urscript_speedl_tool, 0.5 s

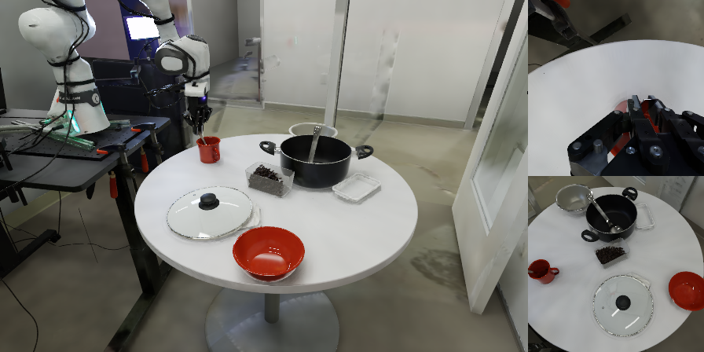R -256 444 1171, -10 99 9, 65 0 76, 14. Camera 549, 0 48 88, 100 0 0

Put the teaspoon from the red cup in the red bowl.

speedl(in_tool([0.047, -0.004, -0.082, 0.01, 0.01, 0.00]), a=5)
rq_move(255)
